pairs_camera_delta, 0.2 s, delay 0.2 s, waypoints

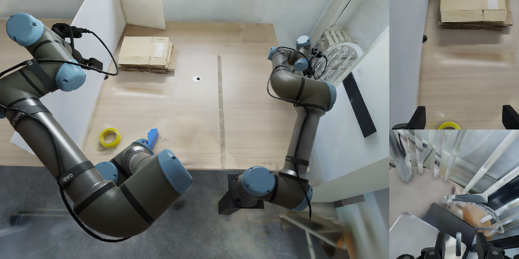R 765 -365 1366, 52 43 74, 35 68 -65, 38. L -413 -233 787, -1 0 100, 100 3 1, 87. Camera 1006, 1 -47 -88

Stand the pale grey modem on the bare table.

R: position x=+0 y=+11 z=+15 grip=-1
